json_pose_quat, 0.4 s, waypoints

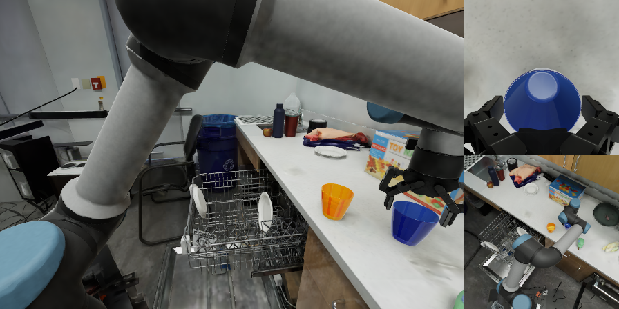R 631 -362 950, -1 0 -100, 16 -99 -1, 85. Camera 93 -335 1234, 64 68 -36, 73 -69 -1
{"arm": {"position": [0.631, -0.362, 0.950], "rotation": [0.003, -0.997, -0.079, 0.003], "gripper": 0.085}}

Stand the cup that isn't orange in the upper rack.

{"arm": {"position": [0.632, -0.362, 0.941], "rotation": [0.001, -0.997, -0.078, 0.002], "gripper": 0.044}}
